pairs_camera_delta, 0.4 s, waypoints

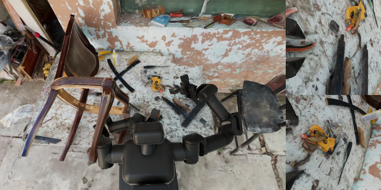R 257 -67 1311, -40 -16 90, 84 -45 30, 108. L 124 165 1316, 33 -20 92, 86 47 -21, 41. Camera 1294, -2 -48 -88

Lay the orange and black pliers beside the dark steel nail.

R: position x=+0 y=+0 z=+0 rotation rx=-0.1 ry=+0.2 rz=-0.2 grip=+1 | L: position x=-13 y=-4 z=-57 rotation rx=+2.3 ry=+7.8 rz=-4.1 grip=+34
